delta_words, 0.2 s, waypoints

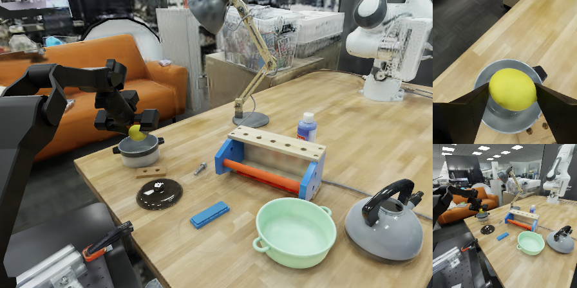R -266 375 759, 11 84 52, 99 -3 -17, 57. Camera 471, -2 49 87, 100 5 0

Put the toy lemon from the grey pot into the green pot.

R right 8 up 1 near 2 cw 1 close 5
